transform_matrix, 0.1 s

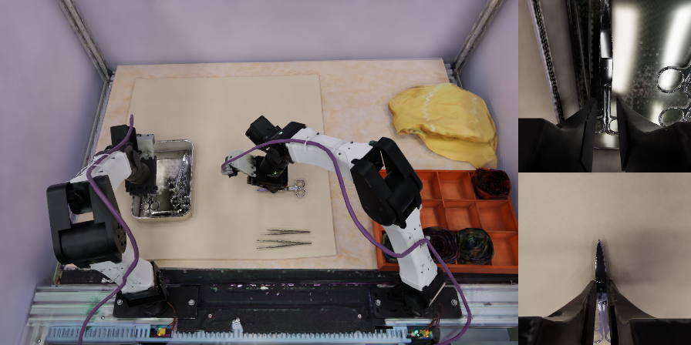R 302 27 23, -1 33 -94, 100 1 -1, 10. L 291 364 21, 32 2 -95, 6 -100 0, 18. Camera -162 27 960, 48 3 -88, 1 -100 -3
right matrix: -0.001 1.000 -0.012 0.302 0.943 0.005 0.333 0.027 0.333 -0.011 -0.943 0.023; gripper: 0.010
left matrix: 0.947 0.056 0.315 0.291 0.054 -0.998 0.015 0.364 0.316 0.003 -0.949 0.021; gripper: 0.018

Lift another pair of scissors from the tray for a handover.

right matrix: 0.000 1.000 -0.008 0.302 0.942 0.003 0.335 0.027 0.335 -0.008 -0.942 0.017; gripper: 0.000
left matrix: 0.942 0.057 0.330 0.294 0.053 -0.998 0.021 0.364 0.330 -0.003 -0.944 0.020; gripper: 0.017
